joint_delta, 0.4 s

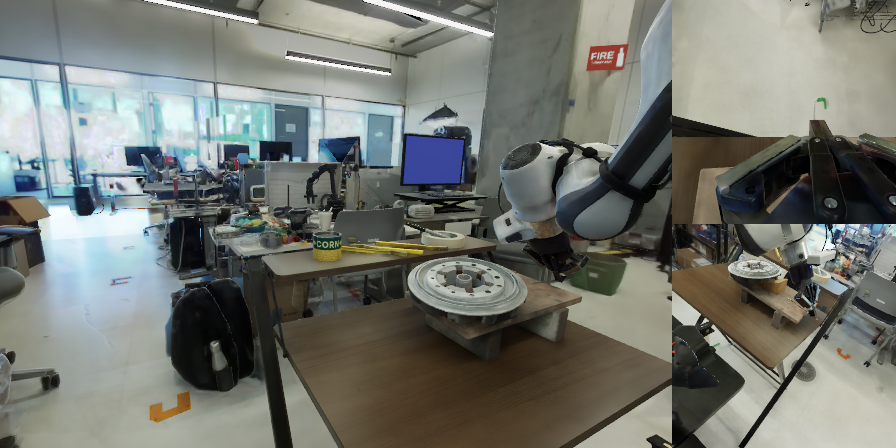R joints 3 53 -16 -91 -49 143 -60, 680 -230 104, 7 -64 -77, -100 -7 -3, 2. Camera 243 530 358, 89 -40 -20, -40 -91 2

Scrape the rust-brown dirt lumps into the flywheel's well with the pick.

R501505499501499503504518
